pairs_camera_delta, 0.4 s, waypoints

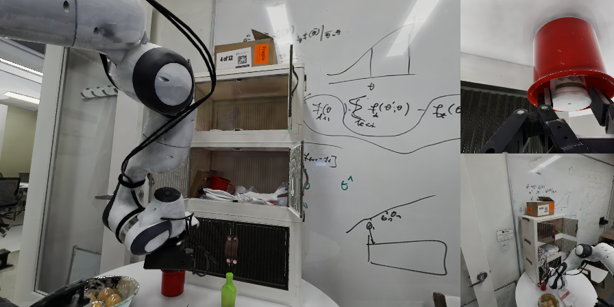R -195 392 791, -6 83 55, -100 -4 -5, 43. Camera 423, 4 -100 8

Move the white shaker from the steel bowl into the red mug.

position x=+1 y=+0 z=+0 rotation rx=+0.0 ry=+0.2 rz=+0.0 grip=+13
